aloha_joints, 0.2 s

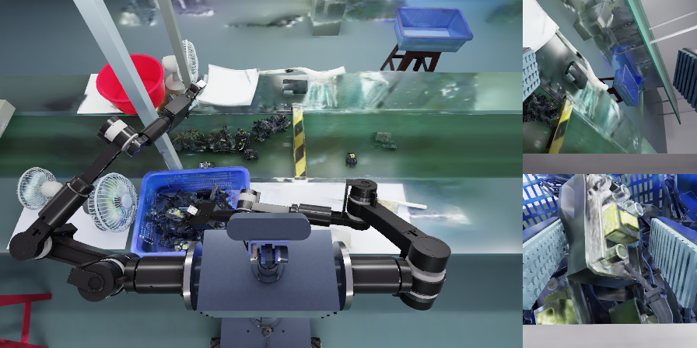R joints -35 113 -54 47 25 16, 302 358 127, 22 82 -53, 94 -32 -9, 54. L joints -23 17 -113 106 -40 81, 623 234 496, 88 -35 -30, 11 -47 87, 82. Camera -140 7 1266, 49 1 -87, 0 -100 -1
[-0.399, 0.298, -1.978, 1.858, -0.706, 1.422, 0.97, -0.617, 1.974, -0.939, 0.813, 0.431, 0.287, 0.64]

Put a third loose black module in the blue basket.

[-0.399, 0.298, -1.978, 1.858, -0.706, 1.422, 1.00, -0.616, 1.970, -0.940, 0.827, 0.429, 0.280, 0.88]
